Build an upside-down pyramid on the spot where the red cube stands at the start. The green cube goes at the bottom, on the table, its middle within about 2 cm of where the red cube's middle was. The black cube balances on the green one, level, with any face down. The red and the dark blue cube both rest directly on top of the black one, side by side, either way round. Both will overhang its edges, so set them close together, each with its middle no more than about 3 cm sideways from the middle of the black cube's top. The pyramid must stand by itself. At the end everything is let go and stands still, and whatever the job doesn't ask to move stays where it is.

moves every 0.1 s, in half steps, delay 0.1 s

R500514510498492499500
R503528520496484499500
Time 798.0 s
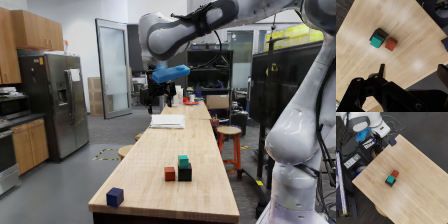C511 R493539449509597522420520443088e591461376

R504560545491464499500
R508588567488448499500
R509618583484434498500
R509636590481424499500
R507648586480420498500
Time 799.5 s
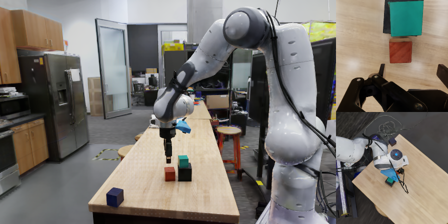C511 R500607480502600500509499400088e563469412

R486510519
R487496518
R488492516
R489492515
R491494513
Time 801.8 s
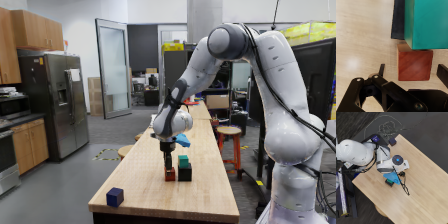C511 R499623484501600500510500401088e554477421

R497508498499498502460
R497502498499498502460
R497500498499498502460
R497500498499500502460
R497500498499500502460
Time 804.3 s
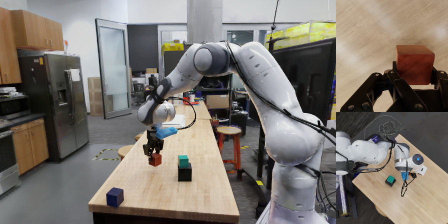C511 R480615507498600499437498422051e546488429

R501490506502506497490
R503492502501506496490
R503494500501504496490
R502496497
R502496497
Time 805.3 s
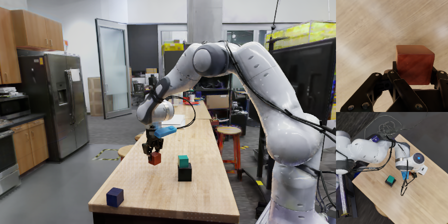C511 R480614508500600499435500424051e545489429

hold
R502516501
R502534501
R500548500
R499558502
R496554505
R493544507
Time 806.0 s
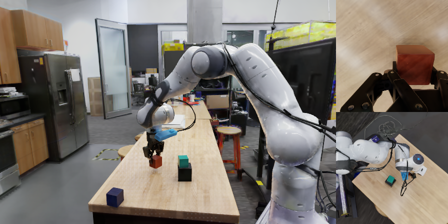C511 R482620507502600498435500424051e543490430

R490530507
R487516508
R487510508504500505538
R488506506504500505538
R488490506504500505537
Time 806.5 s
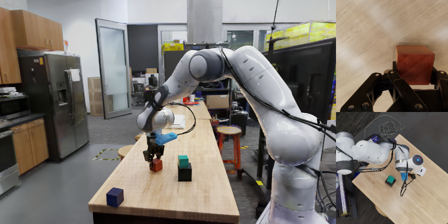C511 R482624507502600499435500424058e542492431

R489474505502500504530
R501434498502494504520
R513398489500488503510
R546370467500468503500
R576354446499450502500
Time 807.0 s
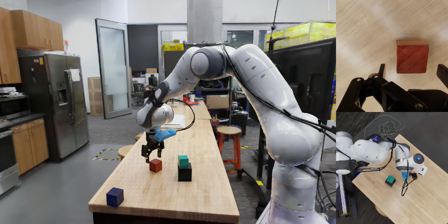C511 R481614509501600501438501421088e546487428

R612368423498430503500
R636384403496418502500
R650416391498410503500
R655440385499408502500
R642472388500418503500
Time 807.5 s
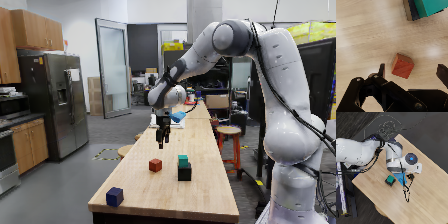C511 R500594499502600499480499402088e561472417

R625494398502428504500
R592514421504448505500
R564524442504466505500
R537520465504478505500
R520512480504486505500
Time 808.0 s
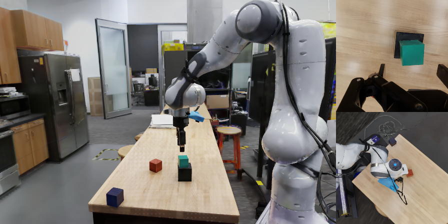C511 R517595486502600498509497400088e572465407

R510504490506490505500
R505498494506492505500
R505498494506494505500
R505496494504494505500
R506496495504496505500
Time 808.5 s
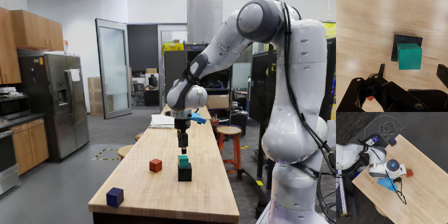C511 R517596485501600499512499401088e573464406

R505496496
R502498497
hold
R497502498
R496502499
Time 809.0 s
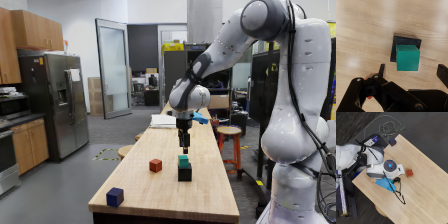C511 R519595485500600501514501401088e575464404

R496502502
R496502502
R496502502
R498502503
R498502503
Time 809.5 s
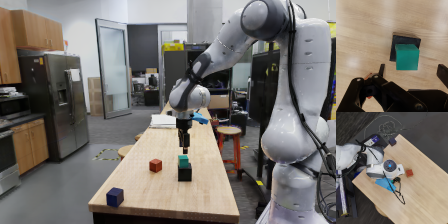C511 R518595484500600500513500401088e575464404

R498502503
R496516505
R496530505
R496550505
R496568505
R499568502
R499562502
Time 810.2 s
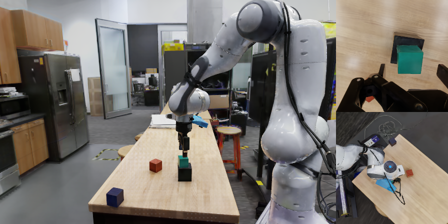C511 R518602485499600500513501401088e572465407

R497548500
R497536500
R497522500498498499460
R497516500498498499460
R497510500500500500460
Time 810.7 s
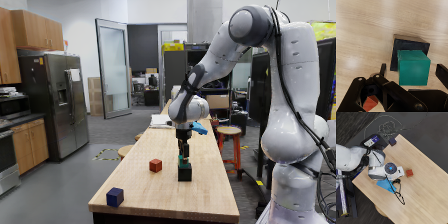C511 R518608485500600500513500401074e569467411

R496506502500500500460
R496506502500500500460
R497506500500500500460
R497506500500500500460
R497506500500500500460
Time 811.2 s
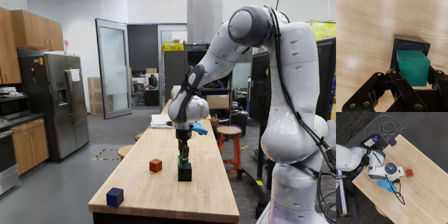C511 R518608485500600500513500401045e569467411

R497486500500500500460
R499468502
R486434499
R472400497498504499490
R440398491498508499490
R415410485500512497490
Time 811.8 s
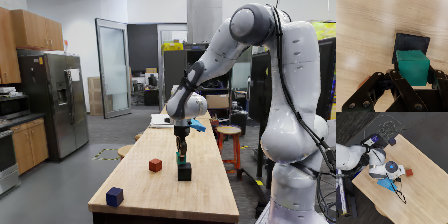C511 R514601486499600500514500401045e569467410

R417474482500512497490
R428536483499510494490
R463588490497508493490
R483618503499508494490
R495606511501506496490
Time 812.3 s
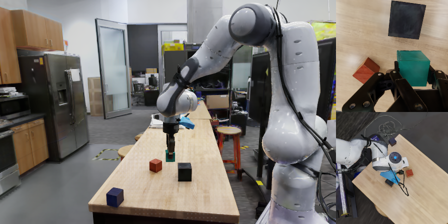C511 R502604482498600499510500401045e566468411

R496584512501506496490
R495544511502506497490
R492512511502504497490
R492494511
R494488508
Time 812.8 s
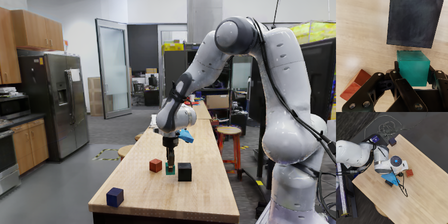C511 R502616483499600499509499400045e560473418

R495488506
R498490503
R500492503
R502494501
R504494498
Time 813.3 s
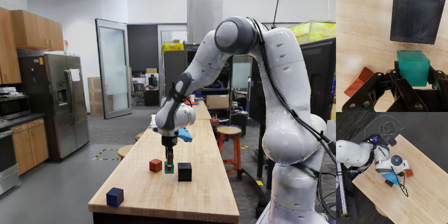C511 R501615484499600500508500400045e560473418

R506496499
R506496499
R506496499
R503496500
hold
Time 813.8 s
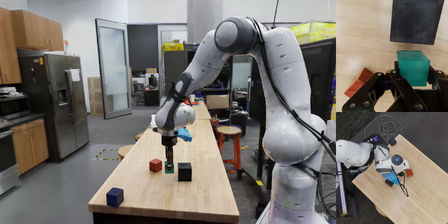C511 R501615484500600500508500400045e559473418

hold
hold
hold
hold
hold
hold
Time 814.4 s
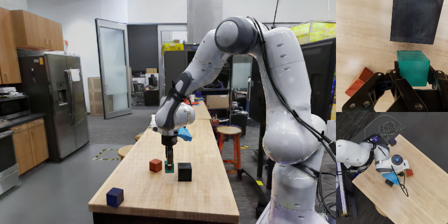C511 R501614484500600500508500400045e559473418

hold
R502516497
R502532497
R504548495
R501562496
R497562500
R495558504
R494542505
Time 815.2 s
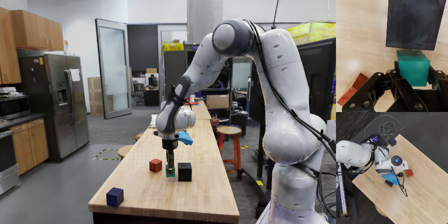C511 R503621482502600499508499400045e558475420

R491530506
R490520507
R490514507
R490514507
R490514507
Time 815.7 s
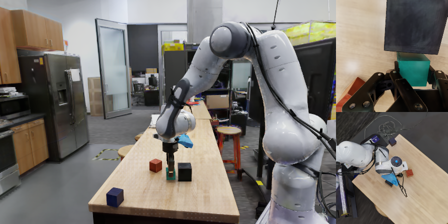C511 R503623482501600499508499400045e556476421

R492514504
R495512504
R496508502
R496502502
R498498503
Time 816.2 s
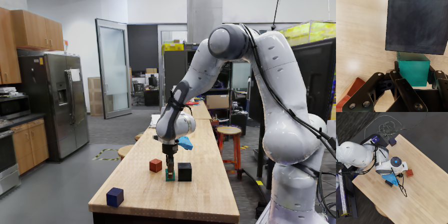C511 R502625483500600500508500400045e556477422

R498496503
hold
hold
hold
hold
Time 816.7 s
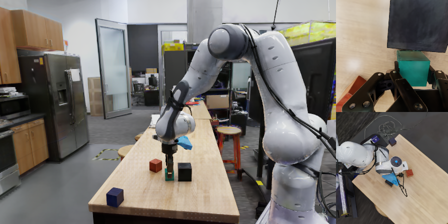C511 R501624483500600500508500400045e556477422

hold
hold
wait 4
R501502498500500500540
R501506498500500500540
R501488498500500500540
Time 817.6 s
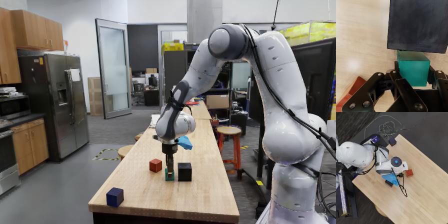C511 R502624483500600500508500400045e556477422

R501470498500500500540
R506428499500502500533
R510388500500502500523
R542368500500506500513
R572362500502510501500
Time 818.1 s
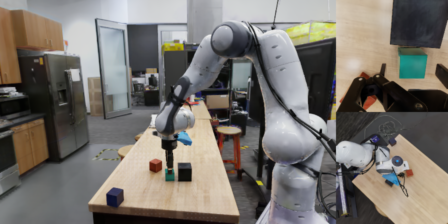C511 R502615484501600499507499400088e560474419

R600406498502512501500
R618452494502514501500
R601496487500510500500
R573522481
R537522483
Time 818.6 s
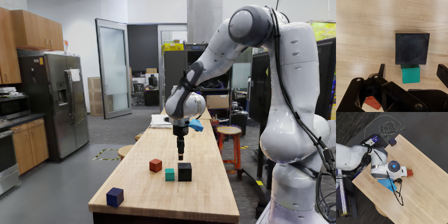C511 R518605487502600499498499400088e569467411

R515514486
R506506492504496505500
R504502495504496505500
R504500495504496505500
R504500495
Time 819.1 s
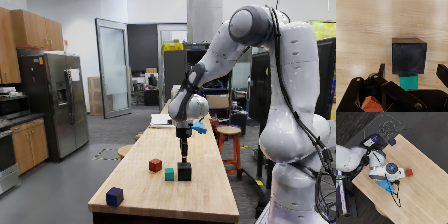C511 R520607486502600499499499400088e570467411

R502496494
R499494494
R499492494
R498494496
R497498498
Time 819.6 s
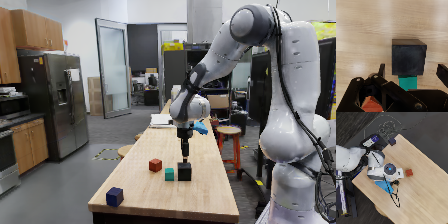C511 R520606485500600500500500400088e570467411

hold
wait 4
R499518502
R499536502
R499562504
R496582505
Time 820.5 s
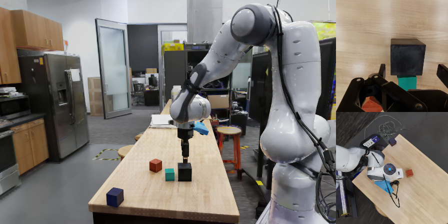C511 R520608485500600500499500400088e569467412

R496584505
R495578506
R494560505
R490544507
R489528509500500500460
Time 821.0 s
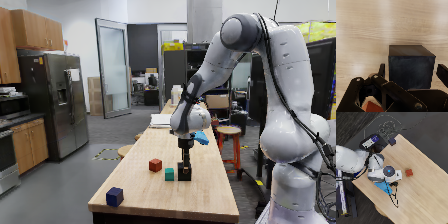C511 R521620484500600500499500400088e565471417

R487518508500500500460
R486512509500500500460
R486510509500500500460
R487510508500500500460
R487510508500500500460
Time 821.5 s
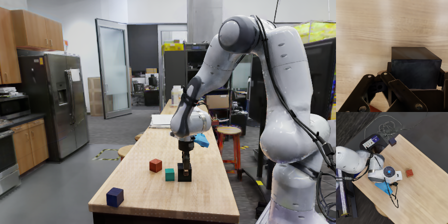C511 R521621484500600500499500400067e564472419

R489490509500500500460
R490470507
R492424504
R496378499
R489342495
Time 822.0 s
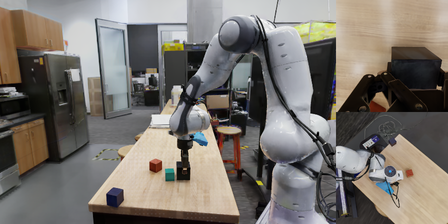C511 R519617486500600500500500400067e566470416

R484324491498498499490
R462364485500494497490
R441412479500490497490
R426486479501488496490
R421544483499488494490
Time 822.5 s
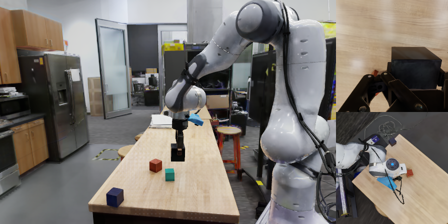C511 R510595484497600500505500400067e571466407

R440566491499492494490
R456570506500498493490
R478548514
R490522517
R496504516
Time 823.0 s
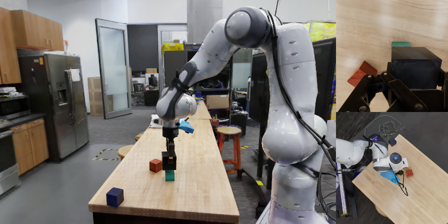C511 R502606481499600498509498400067e565469412

R497492515
R499492512
R502492511
R503494507
R502496504
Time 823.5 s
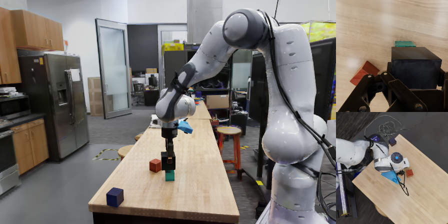C511 R501605483500600500509500400067e564469413

hold
hold
hold
hold
hold
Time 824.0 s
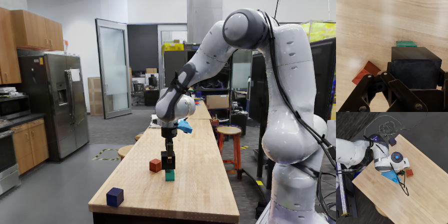C511 R501605483501600500508500400067e564469413

hold
hold
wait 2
R506512499
R512524501499498502490
R513532499
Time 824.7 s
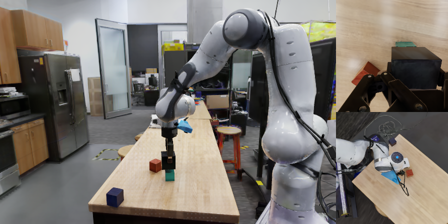C511 R502605483501600500508499400067e564469413

R510538500
R506530499
R501522498502496504490
R500512500502496504490
R500508500504496505490
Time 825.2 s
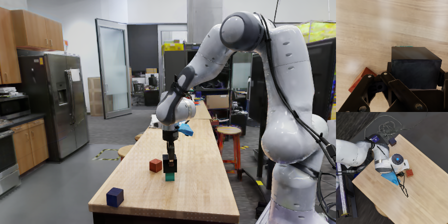C511 R503609483502600498507498400067e563470415

R500506500504496505490
R500506500504496505490
R501506498
R502504497
hold
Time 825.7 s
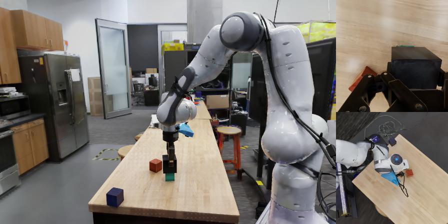C511 R503610483501600500509500400067e563471415

hold
hold
hold
hold
hold
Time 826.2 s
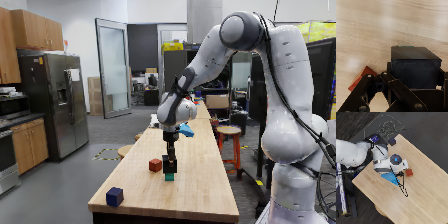C511 R503610484500600500509500400067e563471415

hold
R501500498498500499521
R501500498498500499521
R501482498498500499521
R501466498498500499514
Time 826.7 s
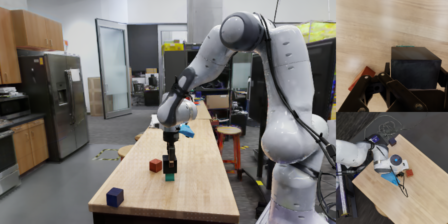C511 R503610483500600500509500400083e564470414

R498426503498504499505
R494392505500508497500
R481386523500526497500
R468392538500542497500
R451440558500562497500
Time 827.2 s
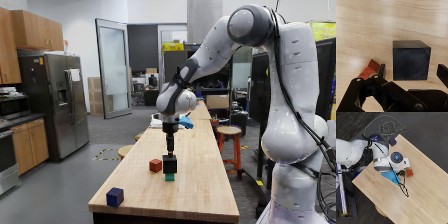C511 R501595485499600501501501400088e566468411

R439488574498576496500
R428546589495584496500
R419590599494588495500
R421614596495576494500
R424622588495564494500
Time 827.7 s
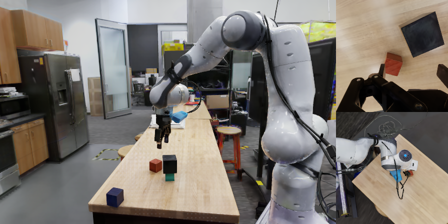C511 R491596496498600500456499410088e561472417

R439602572499546494500
R451580558501530496500
R465550541502518497500
R475526531502512497500
R482512524502510497500
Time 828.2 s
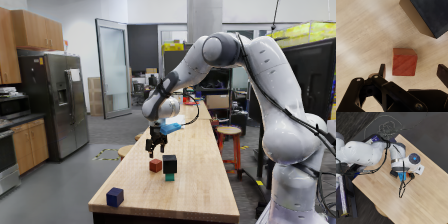C511 R485610504499600499441498419088e552482427

R486508519502508497500
R488508516501508496500
R491510513501506496500
R493512510501504496500
R497510508
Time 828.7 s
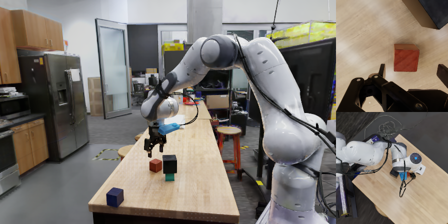C511 R483610505499600500439499421088e551483428

R501506506
R503500502
R504498501
R504496501
R506496499
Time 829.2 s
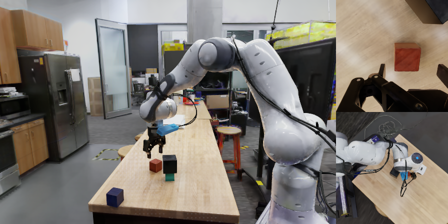C511 R483611506500600500438500421088e549485429

R504498498
R504498498
R502498497
R502498497
R502498497
R502498497
R501512498
R501526498
R501550498
R500570500
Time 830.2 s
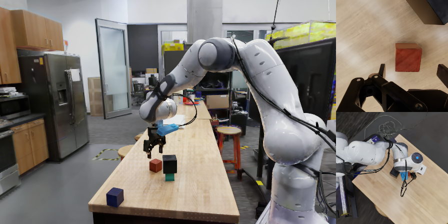C511 R483612506501600499438500421088e549486430

R498574503
R495570504
R494554505
R491538506
R490524507502502504460
